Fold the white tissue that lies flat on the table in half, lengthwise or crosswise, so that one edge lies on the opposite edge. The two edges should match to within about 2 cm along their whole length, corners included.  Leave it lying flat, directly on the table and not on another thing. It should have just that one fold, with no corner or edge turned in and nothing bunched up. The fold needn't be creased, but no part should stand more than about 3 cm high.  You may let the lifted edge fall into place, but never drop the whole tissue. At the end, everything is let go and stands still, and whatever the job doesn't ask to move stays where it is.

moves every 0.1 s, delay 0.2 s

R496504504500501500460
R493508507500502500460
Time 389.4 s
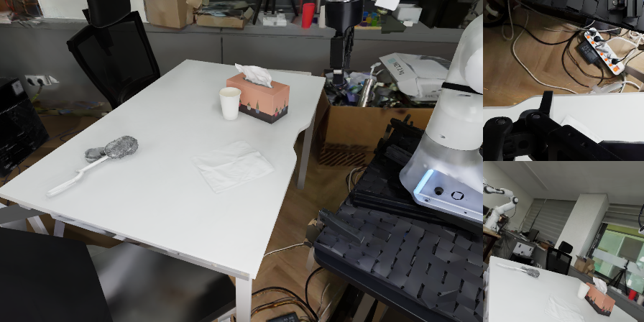C537 R558575421516599498461504408088e652479373

R481520517501505501460
R472531527501508502460
R463545538501513502467
R458555544501517502476
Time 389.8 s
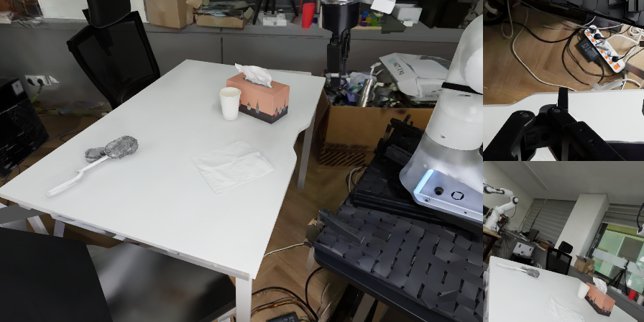C537 R556577422515599498461504408066e650478373

R455563546501520502486
R453566546501522502500
R453569544502523502500
R454572543502524503500
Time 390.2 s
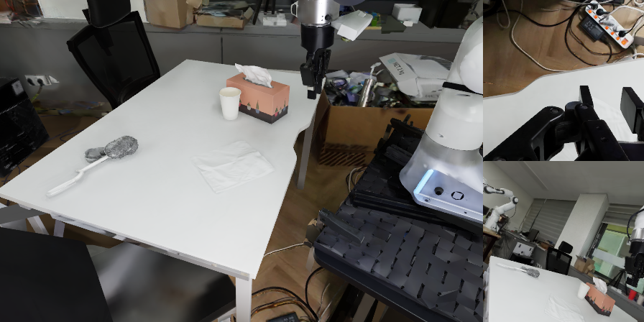C537 R546590433510600498448503415031e633470381

R456575540502523503500
R459578538502523503500
R463580534502521503500
R465582531501519503500
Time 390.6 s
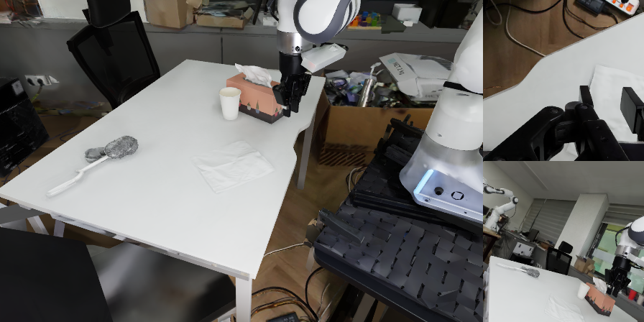C537 R534609444505600499430502429031e608468398

R471577527501515502500
R476573524501512502500
R481561520501508501500
R484551515501505501500
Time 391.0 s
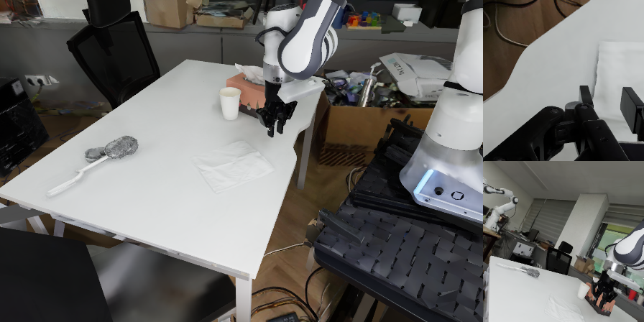C537 R525634453501600499417500445031e584477417

R487536511
R490525509
R493513507
R495506506
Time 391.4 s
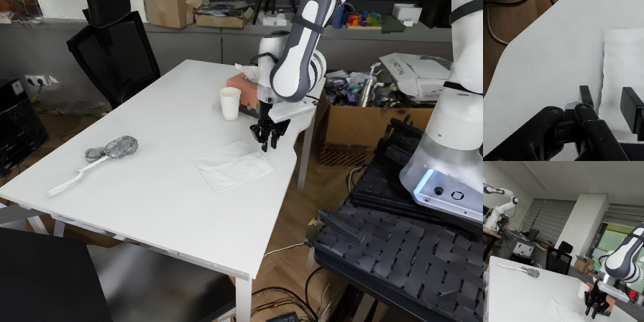C537 R522648456500600499414500449031e573487426

R497501505
R498500504
R499500503
R499500503
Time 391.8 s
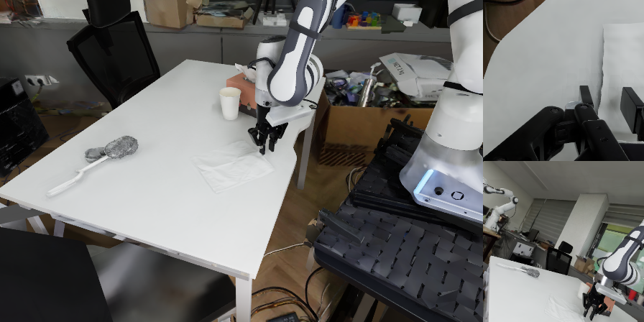C537 R520651457500600499414500449031e570490428

R499500502
hold
hold
hold
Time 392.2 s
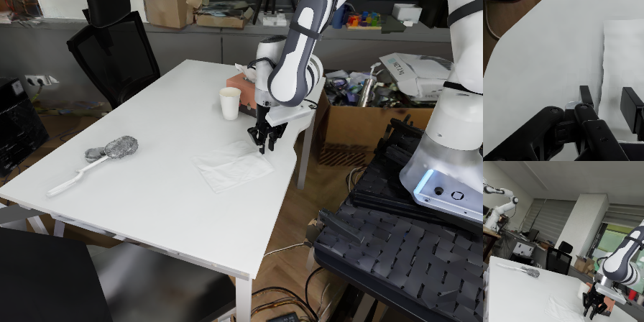C537 R520651457500600500414500449031e570490428

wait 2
R497503504
R494508507
R490514511
R488519512
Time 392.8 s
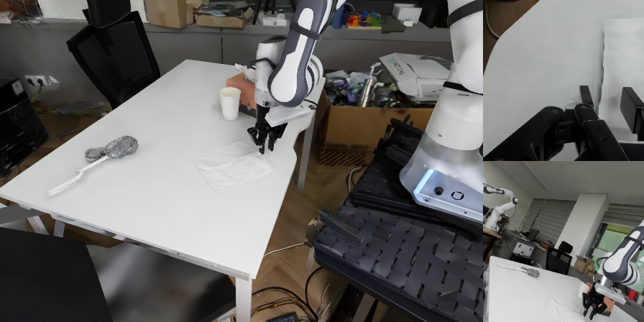C537 R519651458500600500414500450031e570490428

R488521512
R490519510
R492518508
R493516506
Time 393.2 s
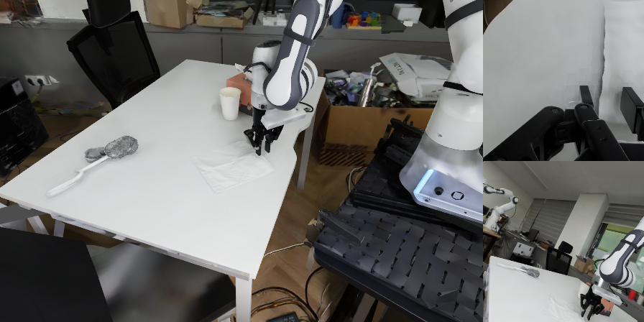C537 R517655461500600500413500450031e567494430

R494516505
R495515504
R496512504
R497511503
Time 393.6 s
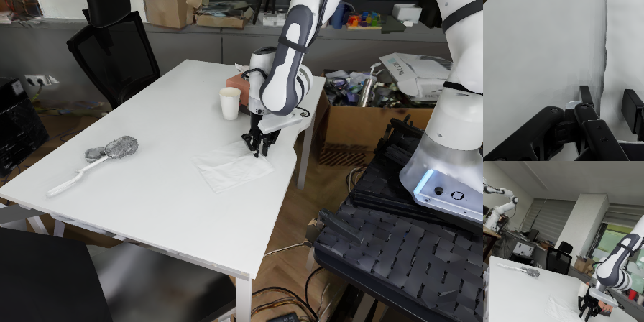C537 R515660462500600500413500450031e564498432

R498512502
R499511502
R499510501
R500509501
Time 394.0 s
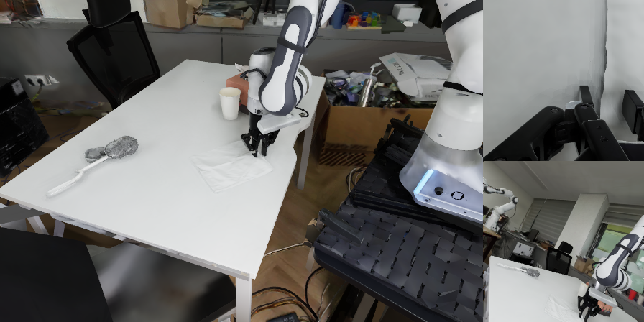C537 R514660463500600500413500450031e564499432

R500508501
R500507501
R500507501
R500506501500499499468
R500505501500499499468
R500506501499499499472
R503506501499499499481
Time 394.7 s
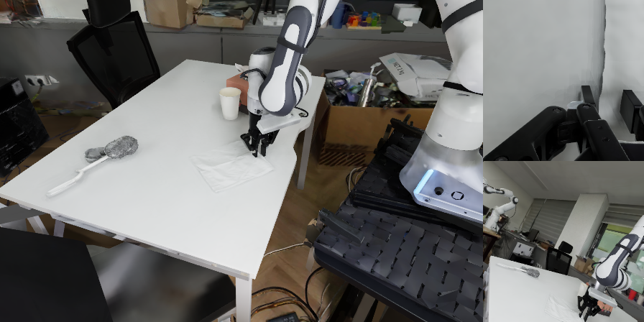C537 R514660463499600501413500450024e564499432

R502506499499499499491
R502506498499499499492
R502506499499499499492
R502506499
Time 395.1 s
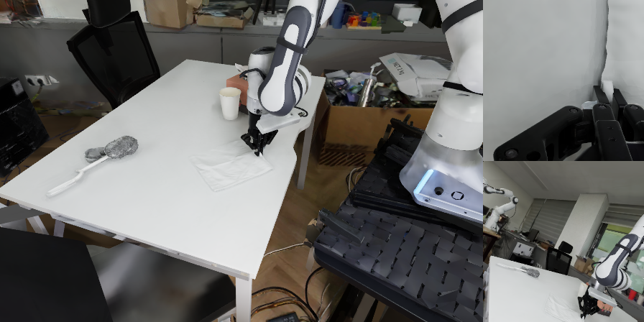C537 R514660463499600501413500450008e564499432

R502506498
R502506498
R502506499
R502506499
R502506498
R502505498
R502505498
R500500500500500500492
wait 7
R500496500499499499492
R500492500
R498481498499499498492
R497470497500499496492
R492457493501499494492
R488447489502499493492
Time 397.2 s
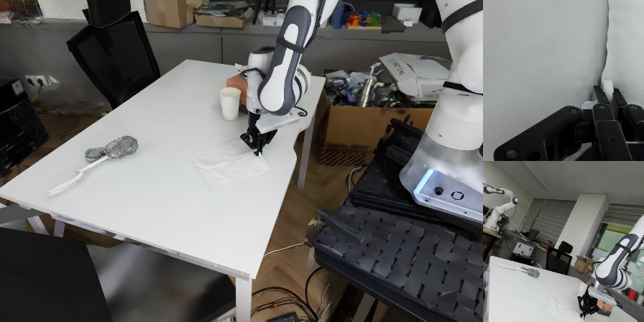C537 R513659464499600501414500450008e564498431

R482444483503500492492
R478445480503501492492
R475453477503501492492
R472460477503501491492
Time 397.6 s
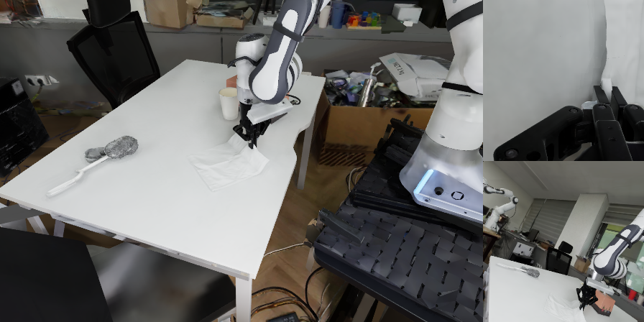C537 R507648461505600504414506449008e565493424

R469469476503501491492
R466476477504501491492
R464484477504501492492
R462492477503501492492
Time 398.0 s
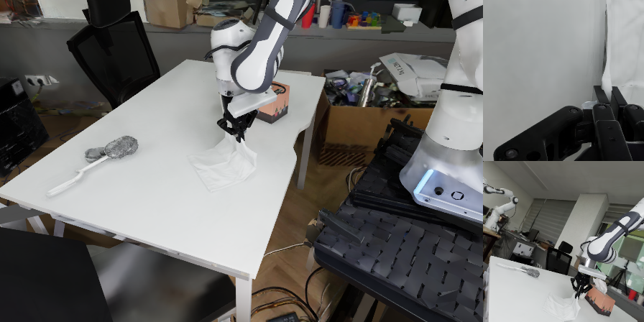C537 R497638454511599508415514449008e564490416

R461502478503501492492
R460510479503501492492
R461518480502501493492
R461523481502501494492
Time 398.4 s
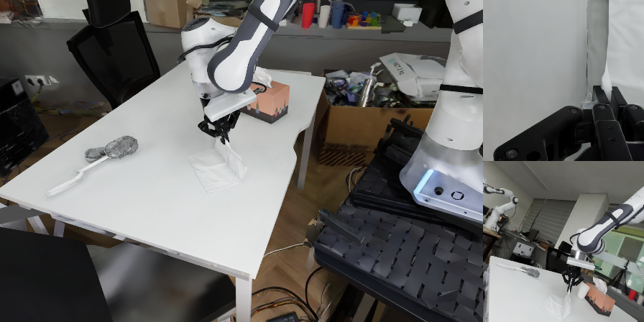C537 R486635446517598512416520450008e559493411

R465529483501501495492
R468533485500501496492
R475533488499501497492
R481531490499501497492
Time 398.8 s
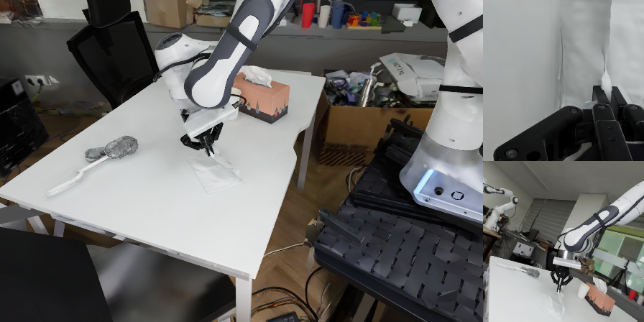C537 R475642440520597514417524450008e551502408

R487522493498501498492
R491514494498501498492
R495505494498502498492
R497499494498502498492
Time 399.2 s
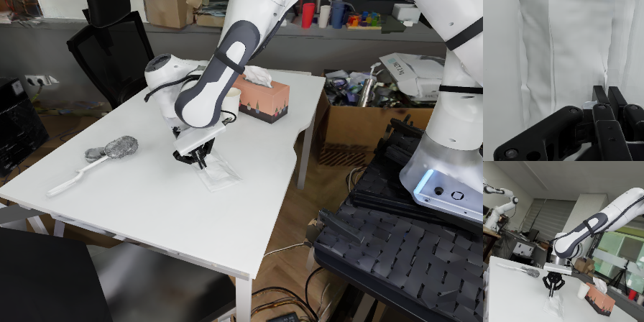C537 R469652438521597515417526450008e545512408

R499496494498502498492
R501494494498501498492
R502494493498501498492
R502495493498501498492
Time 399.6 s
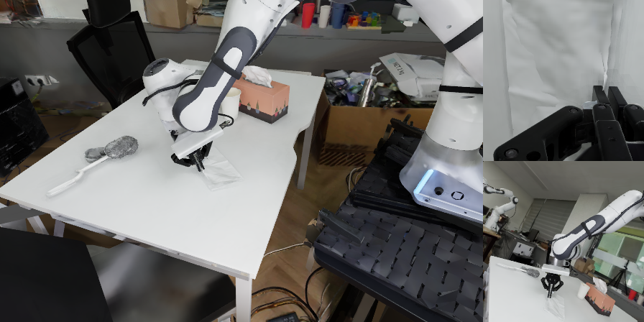C537 R468654438521597515417526451008e544514408

R502495494498501498492
R502496496
R501497497
R501498499
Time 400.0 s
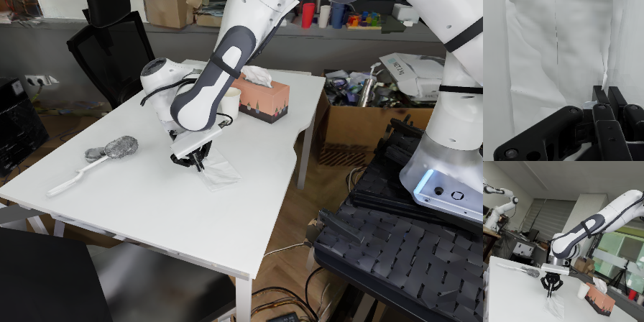C537 R468653437522596515417527451008e544514408

R501499499
hold
hold
hold
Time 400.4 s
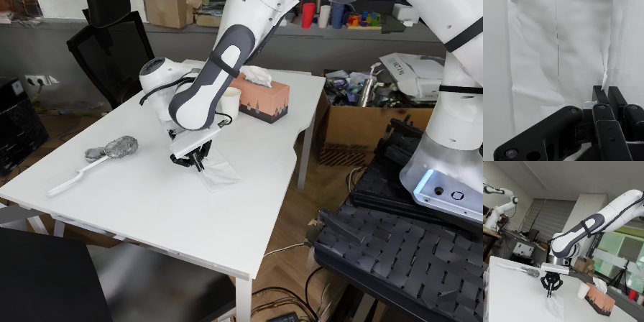C537 R468653437523596514417527451008e544514408

hold
hold
hold
hold
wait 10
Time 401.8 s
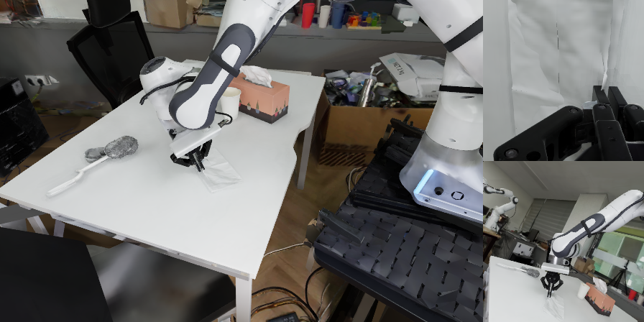C537 R468653436523596513417527451008e544514408

hold
R500500501500500500527
R500500501500500500527
R500500501500500500526
R500500501500500500516
R500500501500500500507
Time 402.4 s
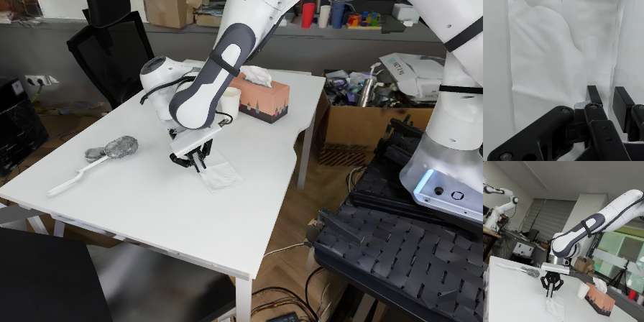C537 R468653436523596513417527451019e544514408

hold
hold
hold
hold
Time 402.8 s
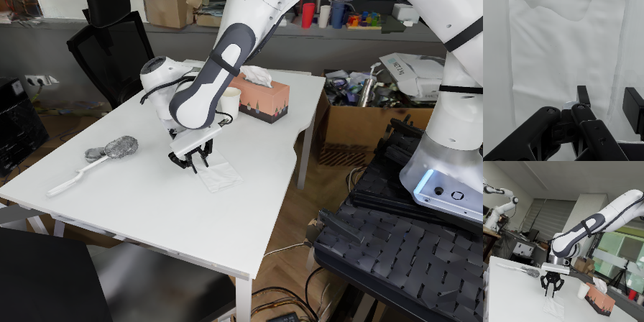C537 R468653437523596513417527451035e544514408

hold
hold
hold
R498494499500500501525
R496489498499500502525
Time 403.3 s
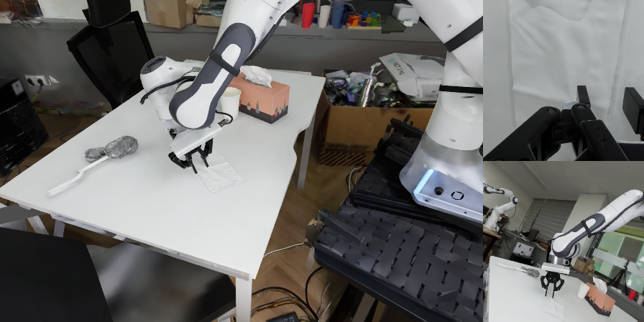C537 R468653437523596513417527451035e544514408

R494472496497500505522
R493457495496500507512
R494440495493500512500
R496429495491500515500
